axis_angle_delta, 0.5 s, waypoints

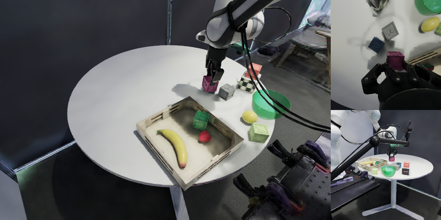R 633 -87 119, 0 0 -100, -89 46 1, 49. Camera 222 490 608, 56 -44 -71, -61 -79 1

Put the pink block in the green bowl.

position: -16.3 -10.2 5.0; rotation: -0.01 -0.01 -1.00 21.4; gripper: 0.9
